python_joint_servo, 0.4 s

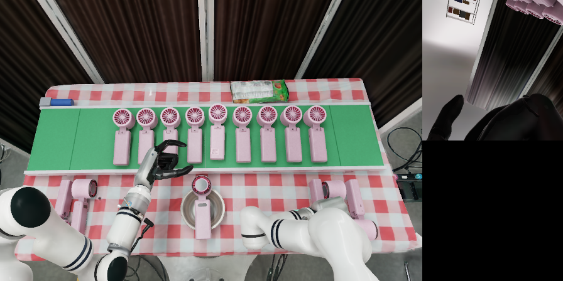R joints 74 -111 11 -64 55 104 -17, 337 -332 37, 53 4 -85, 24 -96 10, 29, tips -28 98 111, -47 122 133, -42 84 79, -49 82 58, -69 84 49. L joints -76 -88 9 -113 15 87 -51, 429 65 210, 39 -90 19, 89 32 -32, 68, tips 19 86 127, 36 141 141, 40 86 94, 46 86 65, 62 90 52. Camera 209 -6 889, 37 1 -93, 3 -100 0
right.servo_j([1.294, -1.945, 0.192, -1.119, 0.955, 1.813, -0.289])
right.gripper.move(0.029)
right.move_thumb(-0.028, 0.098, 0.111)
right.move_index(-0.047, 0.122, 0.133)
right.move_middle(-0.042, 0.084, 0.079)
right.move_ring(-0.049, 0.082, 0.058)
right.move_little(-0.069, 0.084, 0.049)
left.servo_j([-1.323, -1.531, 0.163, -1.964, 0.267, 1.521, -0.893])
left.gripper.move(0.068)
left.move_thumb(0.019, 0.086, 0.127)
left.move_index(0.036, 0.141, 0.141)
left.move_middle(0.040, 0.086, 0.094)
left.move_ring(0.046, 0.086, 0.065)
left.move_little(0.062, 0.090, 0.052)

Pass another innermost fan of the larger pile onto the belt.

right.servo_j([1.329, -1.827, 0.243, -1.297, 1.003, 1.898, -0.264])
right.gripper.move(0.007)
right.move_index(-0.047, 0.122, 0.132)
left.servo_j([-1.433, -1.342, 0.401, -1.784, 0.698, 1.175, -0.832])
left.gripper.move(0.073)
left.move_thumb(0.019, 0.087, 0.126)
left.move_index(0.036, 0.140, 0.141)
